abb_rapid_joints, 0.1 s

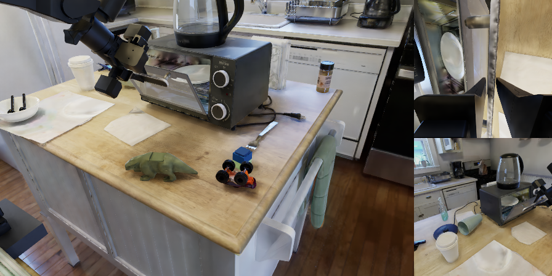R joints -6 90 70 -30 0 89, 426 -41 166, 65 -6 -76, -76 6 -65, 14. Camera -68 -550 405, 71 46 -53, 52 -85 -4
MoveAbsJ [-5.8,90.0,70.2,-29.6,-0.4,89.1], vmax, fine, tool0;
g_MoveTo 14.4;

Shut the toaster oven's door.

MoveAbsJ [-5.8,92.8,74.9,-31.9,-0.6,89.2], vmax, fine, tool0;
g_MoveTo 19.8;
